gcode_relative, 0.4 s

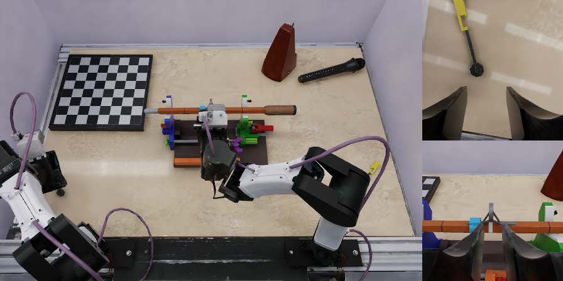R 330 -10 195, 100 1 4, 1 -100 1, 22. L 177 431 81, 49 11 -86, 29 -96 4, 45. Camera -165 -13 957, 48 1 -88, 0 -100 -1

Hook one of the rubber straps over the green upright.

T2 G91 G1 X-7.8 Y-3.6 Z-10.2 A0.4 B0.4 C4.9 S46.0
